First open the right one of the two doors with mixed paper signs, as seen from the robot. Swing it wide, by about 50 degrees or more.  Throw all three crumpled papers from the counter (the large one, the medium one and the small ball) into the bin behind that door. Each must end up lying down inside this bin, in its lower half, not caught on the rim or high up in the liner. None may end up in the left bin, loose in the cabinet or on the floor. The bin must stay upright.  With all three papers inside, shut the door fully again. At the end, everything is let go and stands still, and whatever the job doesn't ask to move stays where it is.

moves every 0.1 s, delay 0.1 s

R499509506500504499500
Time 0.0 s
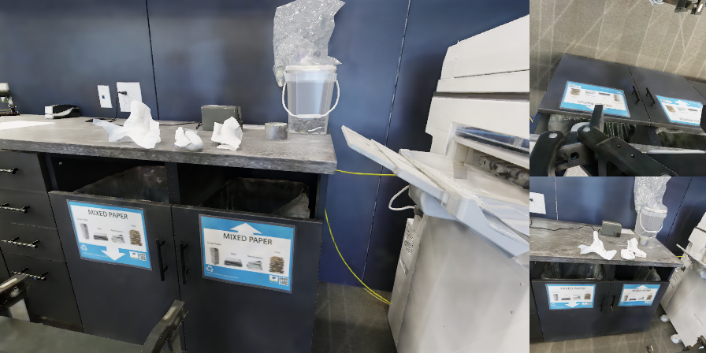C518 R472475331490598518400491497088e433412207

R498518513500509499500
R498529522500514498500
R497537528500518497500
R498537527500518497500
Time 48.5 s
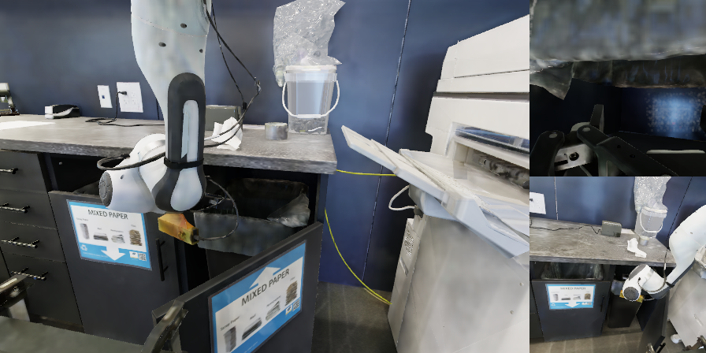C518 R472581431556538573420505559088e465452332

R488476445494504497500
R487462447494504497500
R484449448494504496500
R484433459494503497500
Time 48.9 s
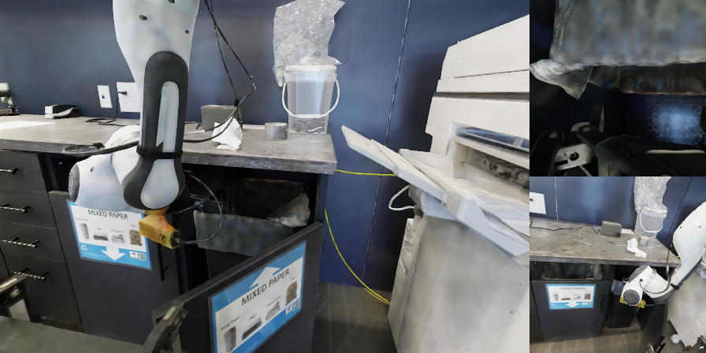C518 R465577416558544569421510560088e465443328

R486422468495503497500e489431458
R490416478496503498500e486431453
R492417484496502499500
R493419487495502499500
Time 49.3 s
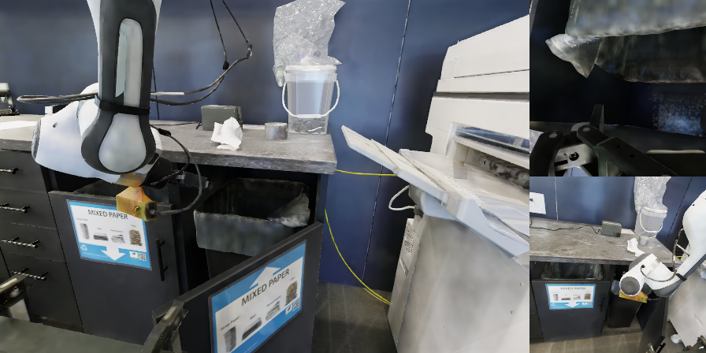C518 R460561411560546565423513562088e462429321

R493421488495502499500
R492423492495502500500
R492425497496502500500
R496436512496502500500
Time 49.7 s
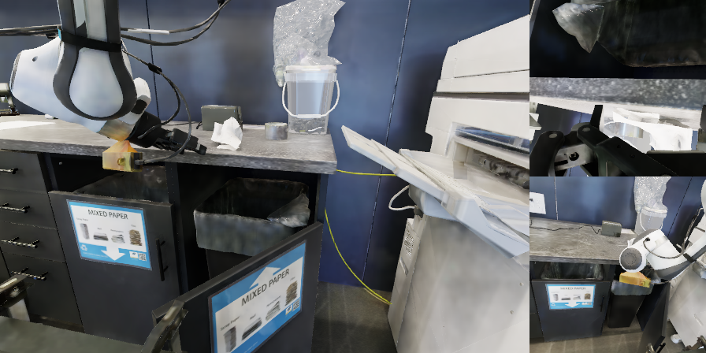C518 R455536412560550562423515562088e456413307

R500447526497502499500
R504468537497501500500
R506486543497501501500
R506500543496502502500
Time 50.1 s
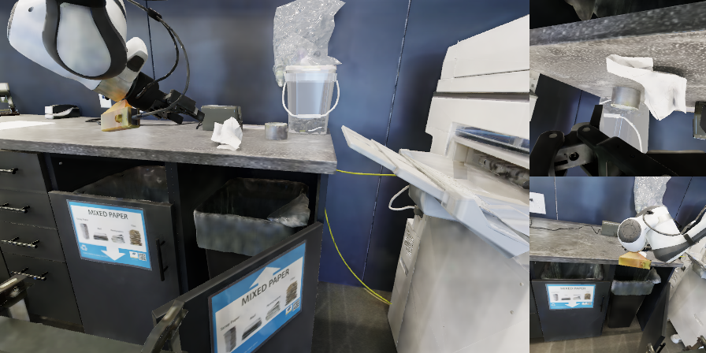C518 R454519420561549562423517562088e453408301

R506510543496502502500
R505514540496503502500
R504514536497503502500e507525530
R503512531497503501500e503522526
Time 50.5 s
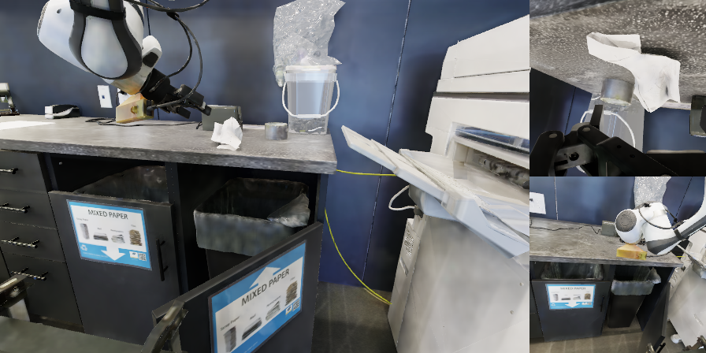C518 R456518432560551561423517562088e456412306

R502509525497502500500
R500507520498502500500
R501506515498502501500
R502505512498503501500
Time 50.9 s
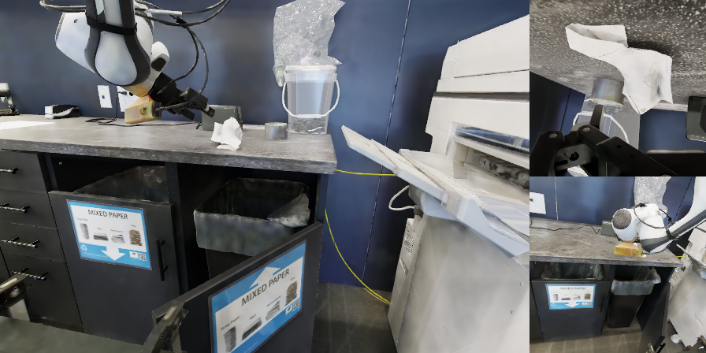C518 R456519440560552561423517562088e457417312

R502505511498503500500
R502505510498503500500
R502506510498502500500
R502506507498503500500
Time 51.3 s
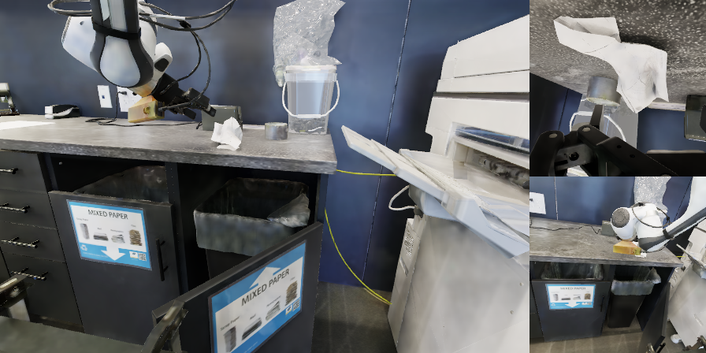C518 R456519443560552561423517562088e457419313

R502505504498503500500
R502505502498503500500
R502504500498503500500
R502504499498503500500
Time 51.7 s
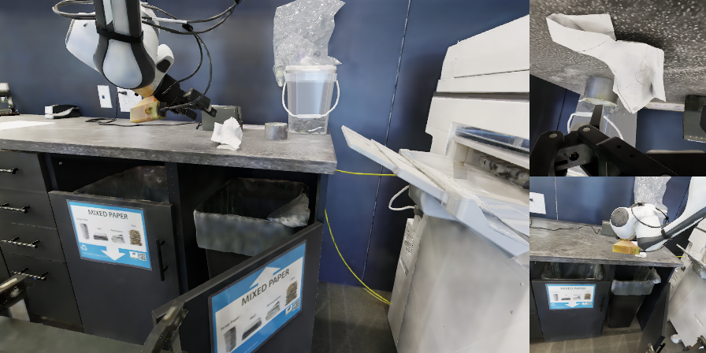C518 R456520445560552561423516562088e458421315

R502504498498503500500
R501503498
R501501499
R501500499
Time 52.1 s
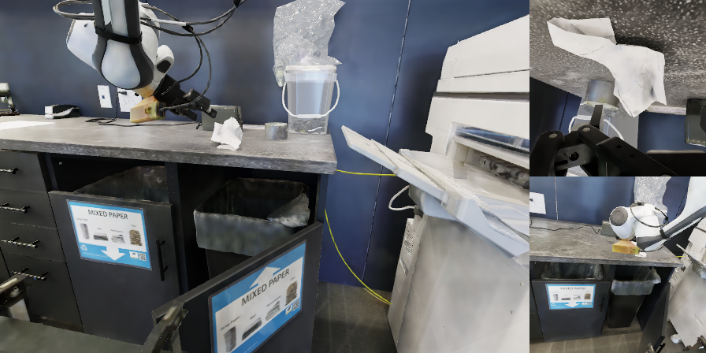C518 R457521445560554559424517563088e458421315

hold
hold
hold
hold
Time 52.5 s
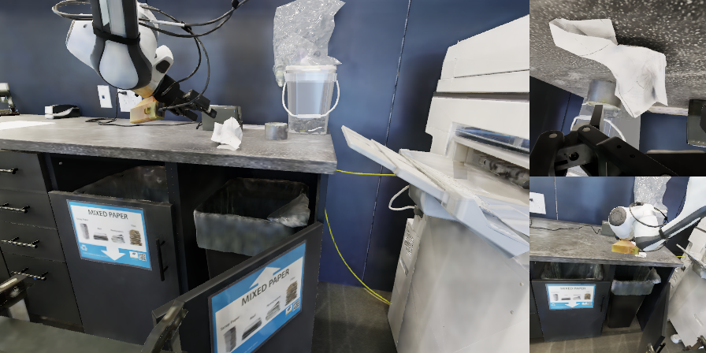C518 R457521445561553558425518563088e458422316

hold
R505504504
R510508509
R518515517
R522521523
R523524528
R522526531501497500500
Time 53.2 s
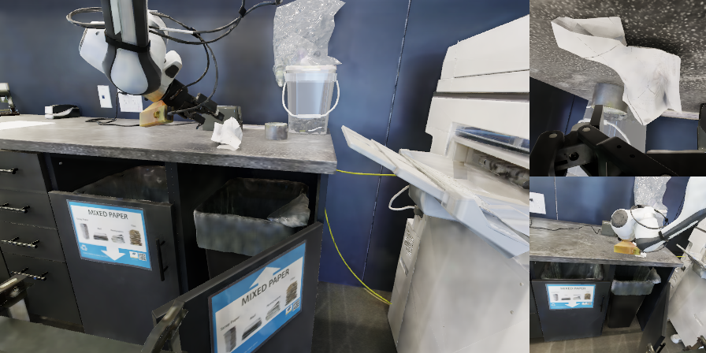C518 R463524447563553556426519565088e459425318

R516523529501496501500
R512519526501496501500
R505511520501496501460
R499505515502496501460
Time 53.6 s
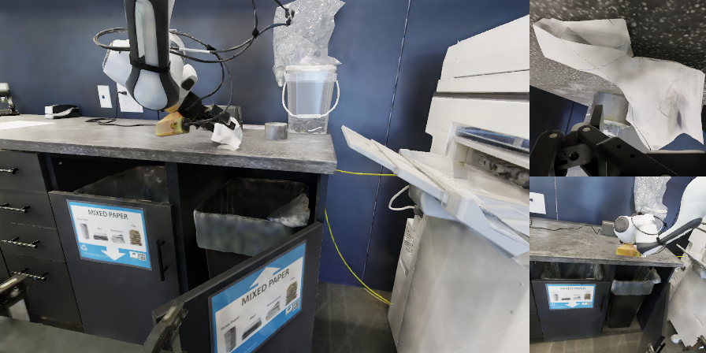C518 R470531453564553556427520565087e462432323

R495501511502496501460
R495499508502496501460
R496499506502496501460
R497502504501497502460
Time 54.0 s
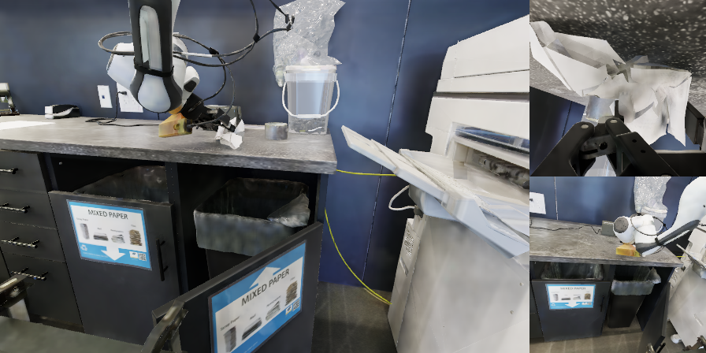C518 R470530456564552557426519565049e462434324

R498508498500498502460
R499511495499499502467
R498511495499499502470
R498511494499499502470
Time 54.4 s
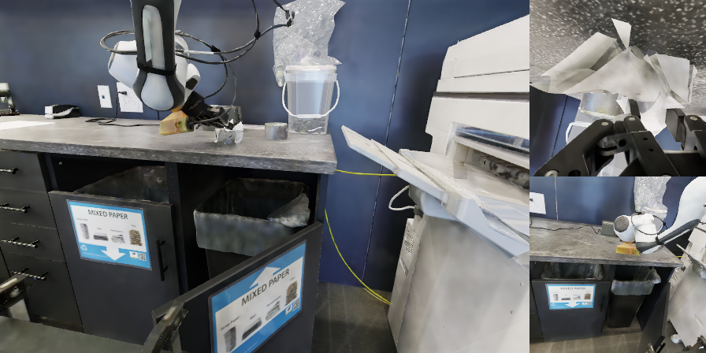C518 R470529458563551559425518564030e462434324

R498510494499499502471
R498510494
R498510494
R498510494
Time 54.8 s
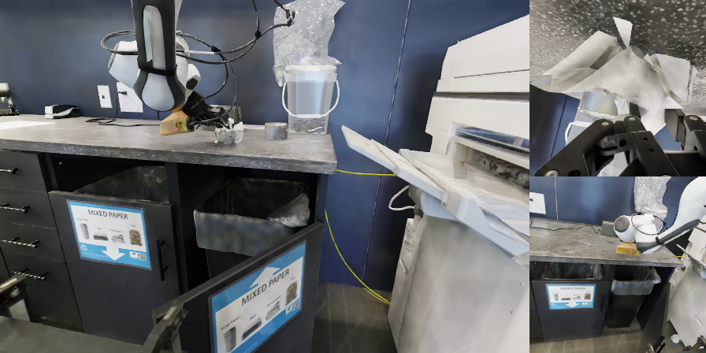C518 R470529458562551559425519563029e462434324

R497510494
R497498492
R497486490
R496476488
R496466486
R497467487
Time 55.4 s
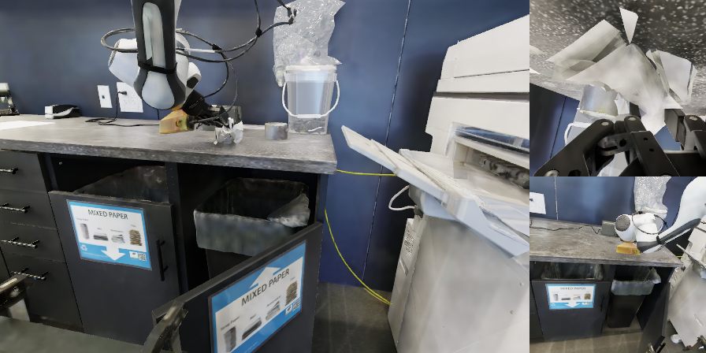C518 R469528457562552559424518563029e462432323

R498473488
R499482489
R499489490
R499492493
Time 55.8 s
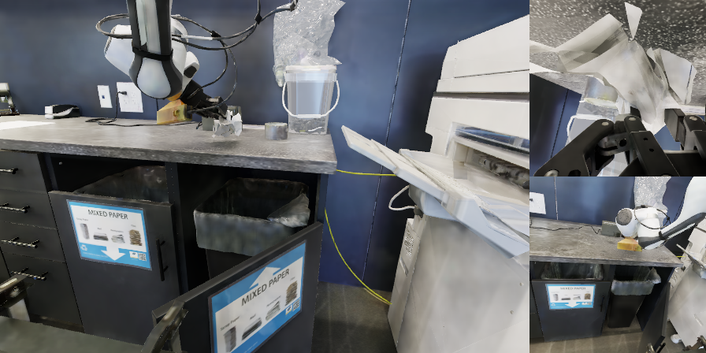C518 R469522456561553559424518563029e462429321

R499494496
R500496498
hold
hold
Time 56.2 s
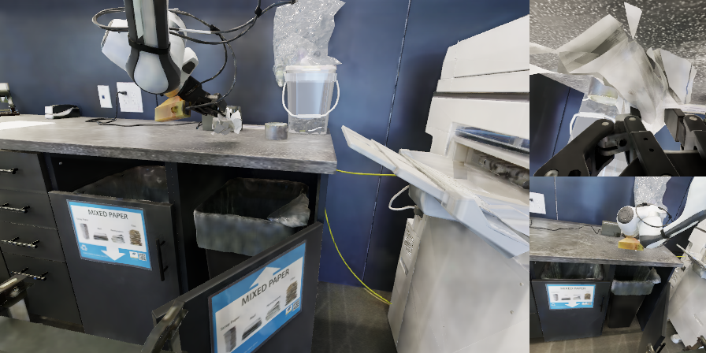C518 R469520454561553559424518563029e462426319

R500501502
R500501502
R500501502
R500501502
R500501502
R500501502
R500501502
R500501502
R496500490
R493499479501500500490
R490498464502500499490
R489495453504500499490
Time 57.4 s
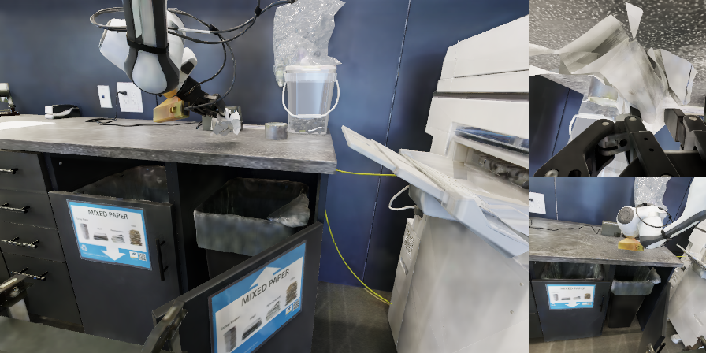C518 R467521452561554559424518562029e462425318

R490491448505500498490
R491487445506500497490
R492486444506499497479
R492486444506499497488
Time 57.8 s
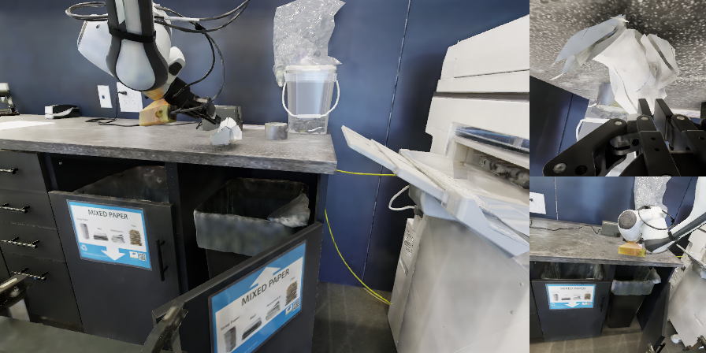C518 R463522440560553560424517562008e459418312

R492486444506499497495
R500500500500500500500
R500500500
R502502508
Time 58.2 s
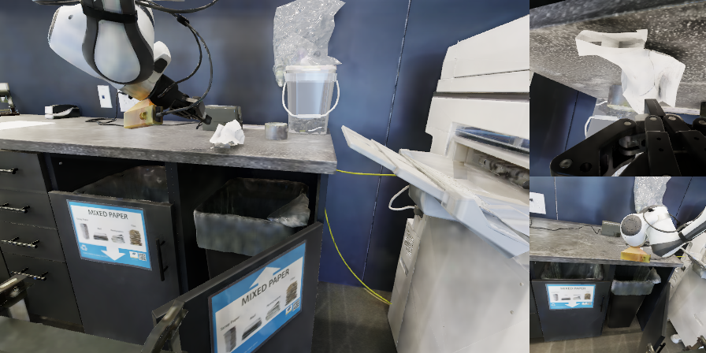C518 R461521429560551561423517562000e456412305

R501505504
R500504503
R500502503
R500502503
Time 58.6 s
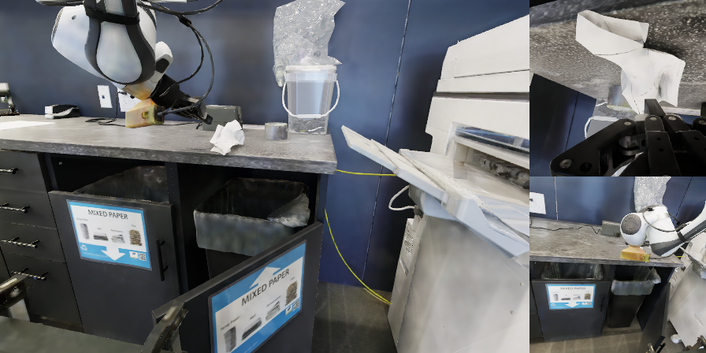C518 R461521430560552560423517562000e457412306

R500502504
R501503506500501500540
R501505508500502500540
R502506510500504500540
R502507510500505500540
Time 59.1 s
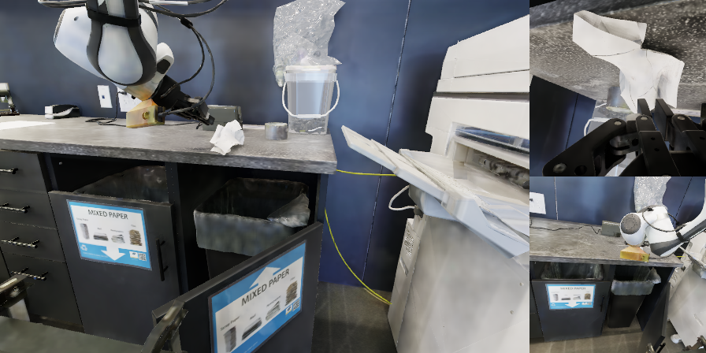C518 R461522431560553560424516563018e457413307

R502506510499505499540
R502506510499506498540
R502505510500506497540
R503505510500506497536
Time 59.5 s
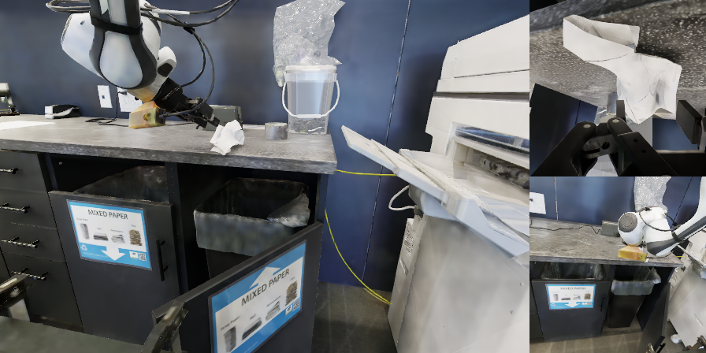C518 R462524434561555557426515565057e459416310

R504506510500505497526
R505506510500505497517
R511509512500504497506
R516511515500504497500
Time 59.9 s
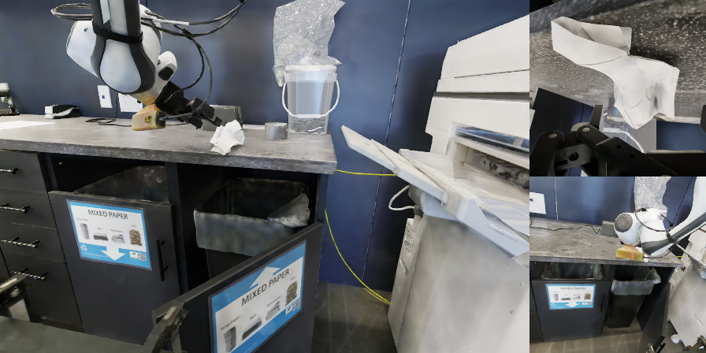C518 R462526436563555555428515567088e459419313

R523516519500503497500
R528520524500502497500
R526520524501501497500
R522519524501500497500
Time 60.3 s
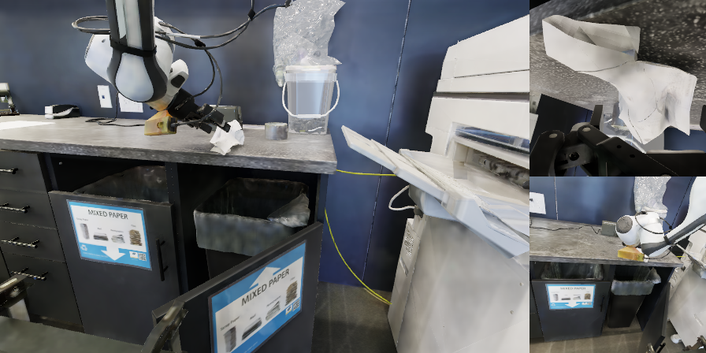C518 R469530440565556552430516569088e461424317

R512512519501500497460
R505506514502499498460
R499500510502499498460
R498497507502498497460
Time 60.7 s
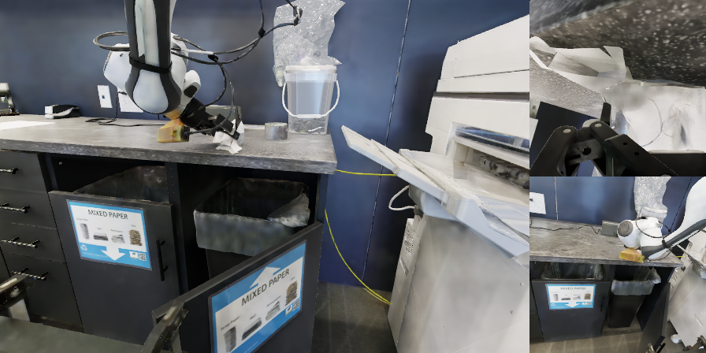C518 R474535444566556551431517570070e464429320

R497498505502498498460
R496501502501499498460
R496506497500500499460
R495508496500500500460
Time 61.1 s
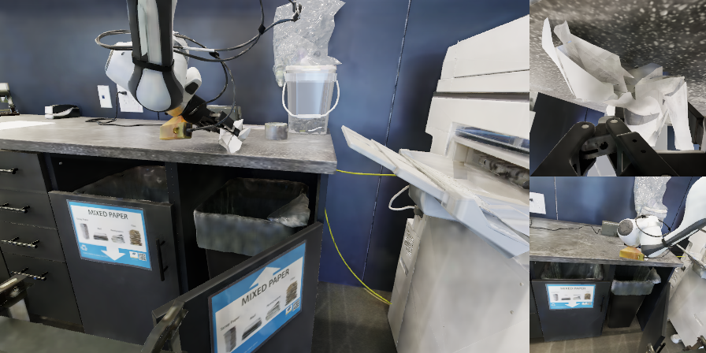C518 R474532446566553553430517570054e463429320

R495509496500500500460
R495510496500500500460
R495510496
R495510496
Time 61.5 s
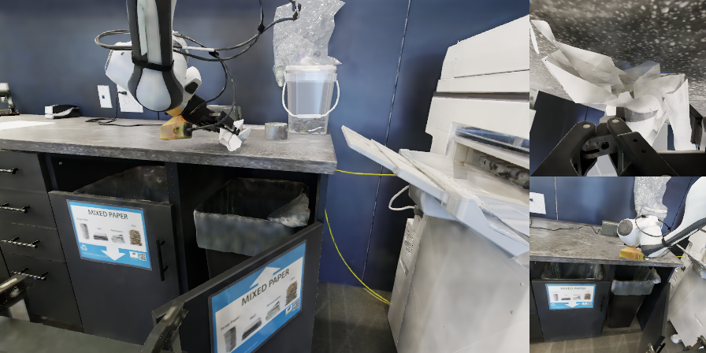C518 R474532447566553553430517570052e463429320

R495510496
R495510496
R495498494
R494486492
R494476490
R494466488
R497468488
R500474488
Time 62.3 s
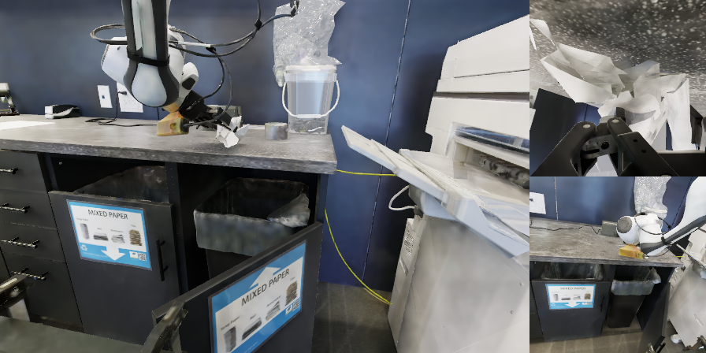C518 R472528447566553553430517570052e462427319

R502483488
R503490489
R502493491
R501495495
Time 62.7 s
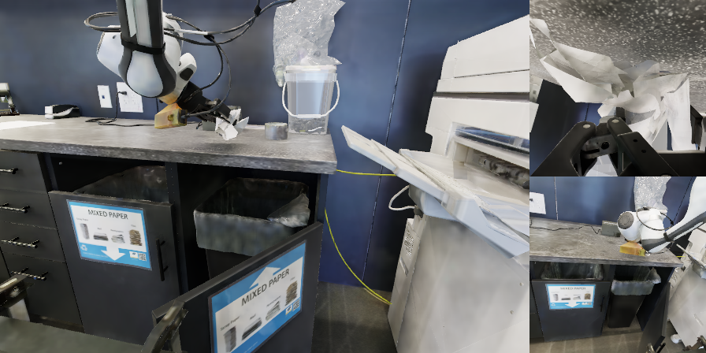C518 R472524445566553553430517570052e462424317

R500497498
hold
hold
R499501502
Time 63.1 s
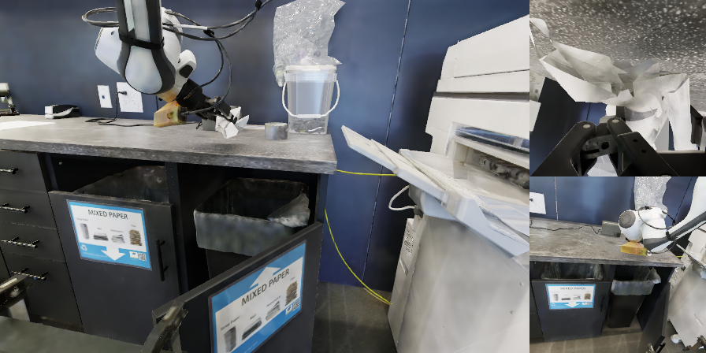C518 R473523443566553553430517570052e462422315

R500501502
R500501502
R500501502
R500501502
R500501502
R500501502
R500501502
R495500491
R491500480502499500490
R486499466503499499490
R484496455505499499490
R485492451506498498490
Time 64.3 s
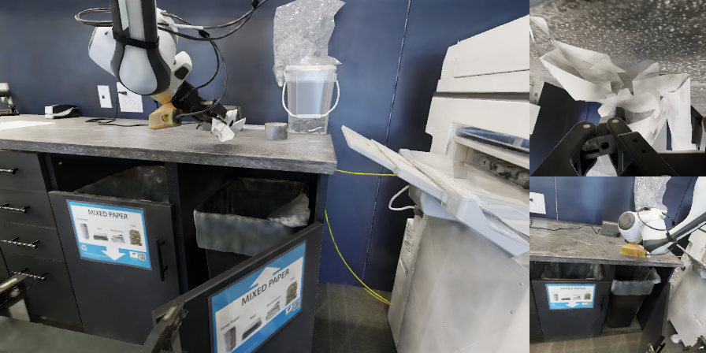C518 R470525439565554553430517569052e461420314

R486488448507498497490
R487487446507498496490
R487487447507498496490
R487492447508498496490
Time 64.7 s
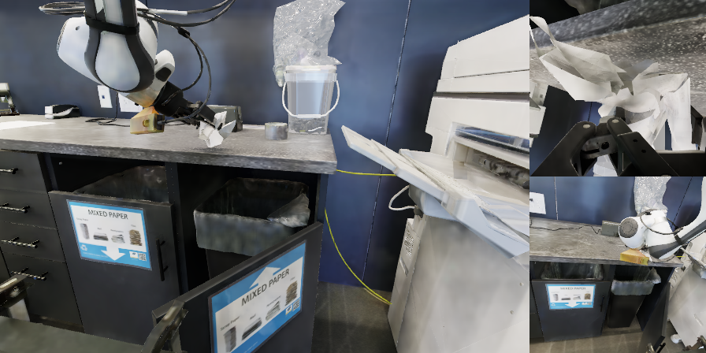C518 R464525427564552556429515568052e457414307

R488496448509498496490
R490498453509499496490
R493509461509499495490
R494518470509498495490
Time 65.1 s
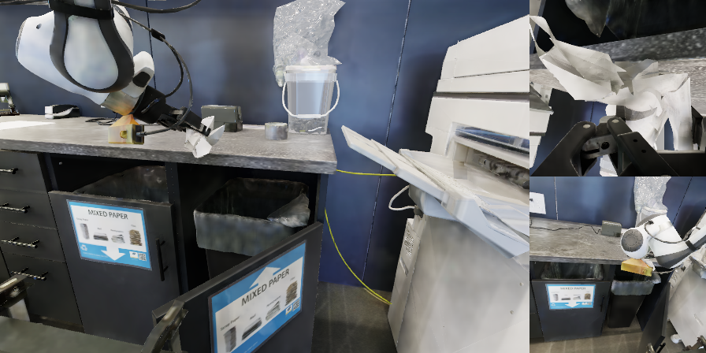C518 R459527414564550559427513567052e453408302

R494522478509498495490
R495531488509498496490e500516524
R496539496509498497490e503525533
R496543501508498498490
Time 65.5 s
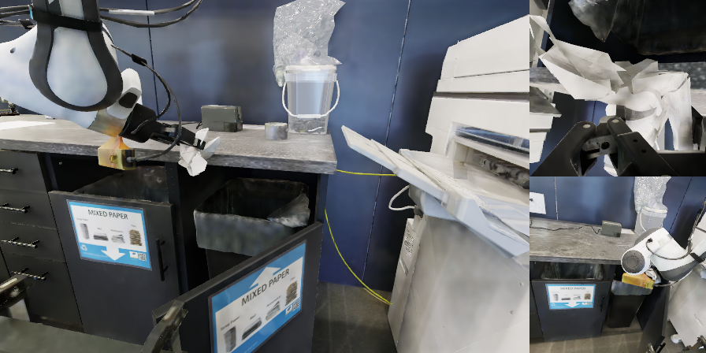C518 R458534405565544563427513567052e452410304

R496547504508498498490
R496549506508498498490
R496548509508498499490
R496549511508498499490
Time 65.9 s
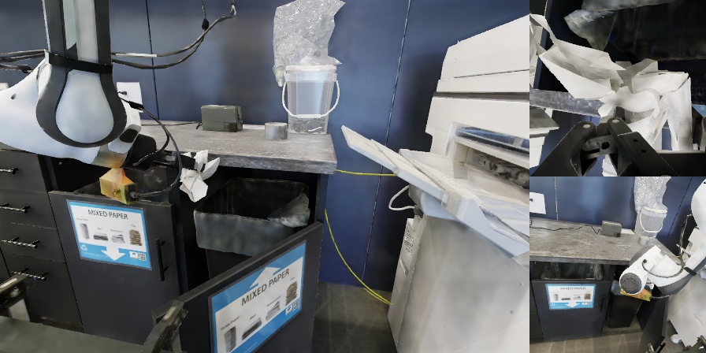C518 R457548403564540565426512566052e454418314

R496549512509498498490
R496548513509498498490e512556538
R499546521509497496490e513560535
R502544529509495495490
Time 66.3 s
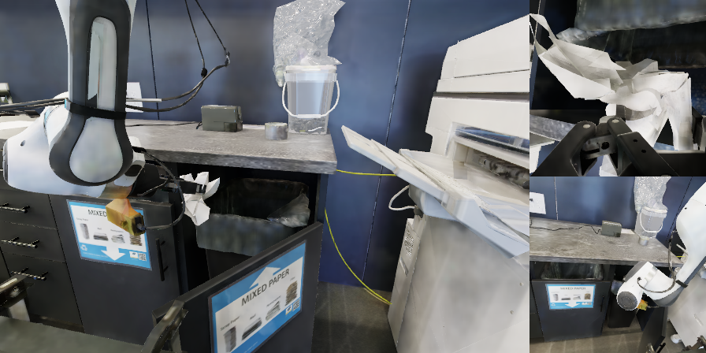C518 R457561404564536568424511565052e456431323

R504535529508496495490
R508524536507495493490
R508512544506494491490e505538515
R508504548506493489490e502533512
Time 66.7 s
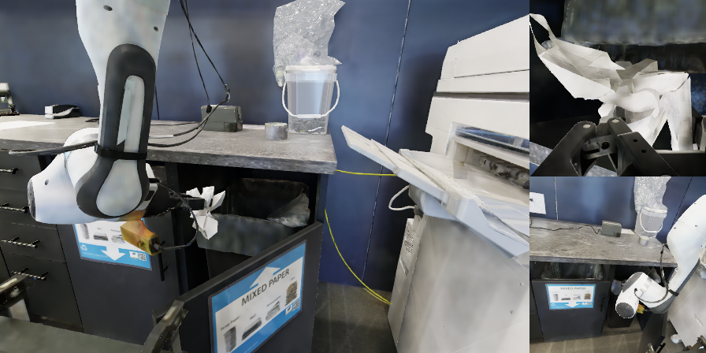C518 R460572411562530572423512562052e459443330

R510500551505492488490
R512499551505492487490
R511499550504492487490
R510500551503492487490
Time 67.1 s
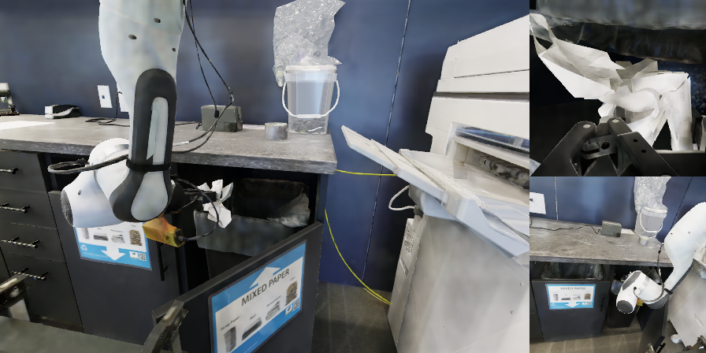C518 R465571424561521577421519558052e460450332

R508501552503491488490e480524512
R507501552503491488490e476523512
R505500551503490489490
R502500547502491490490
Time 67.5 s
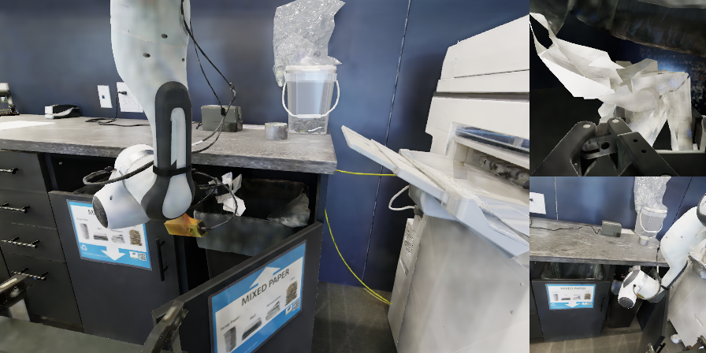C518 R470570437558513580420527554052e457455335

R501501541502492491490e478522509
R501503534501493492490e477520508
R498503529502493493490
R496503525502494495490
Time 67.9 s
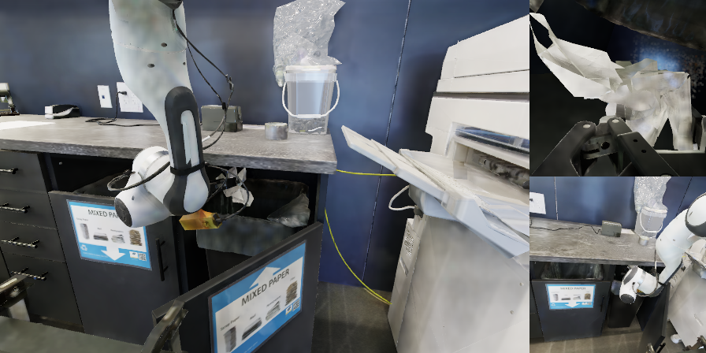C518 R473569447555507583420534550052e453459337

R496503521502495496490
R496504519501495497490e481513504
R496503517501495497490e479512504
R495502517501495497490
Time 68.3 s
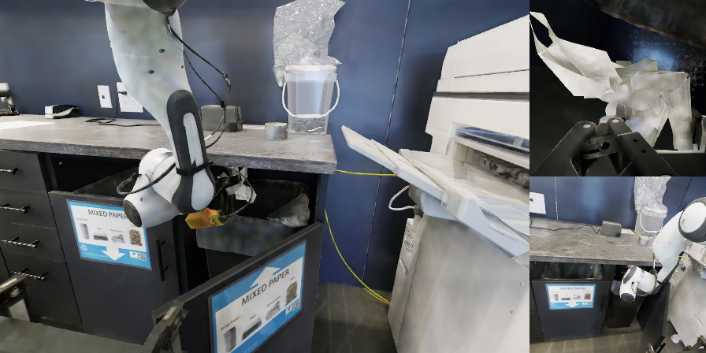C518 R474569452553505585421537548052e450462338

R495501516502496498490
R495502513502496499490
R497504509502497500536e486510502
R496504506502497501536e487508502
